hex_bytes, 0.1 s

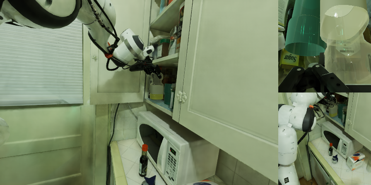R 123 -21 759, 65 67 37, -52 3 85, 63. Camera 525, 1 12 99, 100 -7 0

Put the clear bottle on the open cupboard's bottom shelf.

7D280E855800800800BA2
